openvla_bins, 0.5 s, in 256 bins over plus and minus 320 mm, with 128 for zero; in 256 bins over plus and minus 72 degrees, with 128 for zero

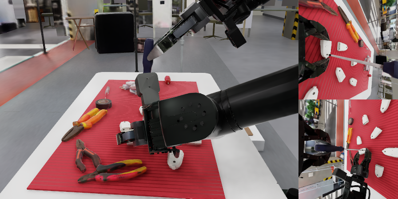R 3 -113 702, -75 62 24, -4 32 -95, 26. L -36 108 776, -25 22 94, 95 -10 28, 61. Camera 395, 0 -93 -36

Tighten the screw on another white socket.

128 115 123 130 97 119 0 128 124 125 128 128 127 232
